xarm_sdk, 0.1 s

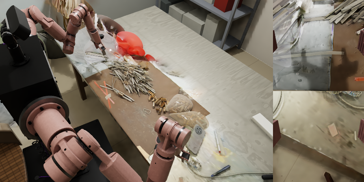R 386 -442 142, 28 1 -96, 62 -77 17, 81. L 376 406 128, 21 3 -98, 16 -99 1, 81. Camera 44 -765 1057, 30 60 -74, 89 -45 0
right.set_servo_cartesian([385.8, -442.0, 142.2, 169.8, -12.6, 41.1])
right.set_gripper_position(850)
left.set_servo_cartesian([376.3, 405.8, 127.6, 179.5, -12.0, 9.5])
left.set_gripper_position(850)

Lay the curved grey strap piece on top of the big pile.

right.set_servo_cartesian([387.9, -441.0, 143.5, 169.6, -12.8, 41.1])
left.set_servo_cartesian([377.5, 359.3, 122.8, 178.5, -9.0, 22.0])
